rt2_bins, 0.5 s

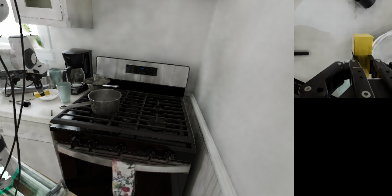R 389 297 118, 22 15 -96, 45 86 24, 18. Camera -118 -605 525, 85 33 -42, 40 -91 9

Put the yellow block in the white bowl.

0 166 166 131 148 132 93 255
